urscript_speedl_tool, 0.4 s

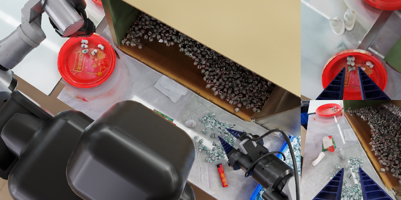R 232 1023 82, -55 56 62, 75 0 66, 35. L -237 1062 425, 0 98 19, 100 0 3, 30. Camera 1139, 0 98 18, 100 0 0

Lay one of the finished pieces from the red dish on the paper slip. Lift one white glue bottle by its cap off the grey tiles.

speedl(in_tool([0.014, -0.061, 0.111, 0.39, -0.01, -0.26]), a=5) # right
rq_move(171) # right
speedl(in_tool([-0.004, -0.002, 0.004, 0.01, -0.03, -0.02]), a=5) # left
rq_move(181) # left
